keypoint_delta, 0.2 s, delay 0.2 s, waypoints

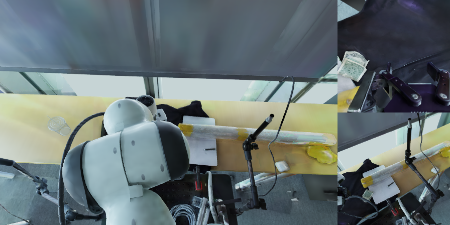R -103 934 382, -3 100 -3, -92 -2 38, 78. Camera 1029, 0 87 50, 100 0 0

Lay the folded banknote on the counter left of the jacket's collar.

R572489476506504541483496462
